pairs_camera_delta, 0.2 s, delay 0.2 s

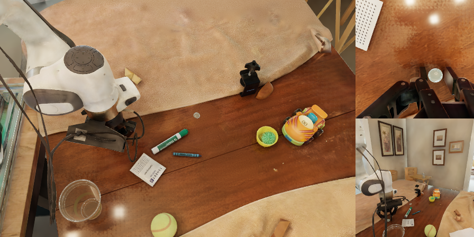R -178 50 844, -1 47 88, -98 -17 8, 31. Camera 785, 0 -46 -89

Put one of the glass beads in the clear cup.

position x=+1 y=-5 z=-6 rotation rx=+0.4 ry=+0.1 rz=+0.0 grip=-31
